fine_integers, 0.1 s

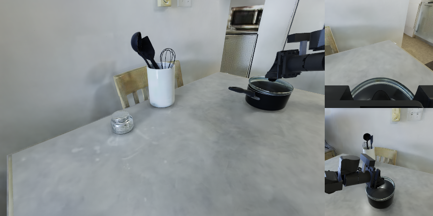R 567 -277 129, 86 -42 -30, -44 -90 -1, 32. Camera 377 489 360, 67 -56 -50, -66 -75 -4
56654,-27689,12882,22821,-5456,16767,3198

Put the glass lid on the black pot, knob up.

56654,-27689,12881,22800,-5426,16777,2263
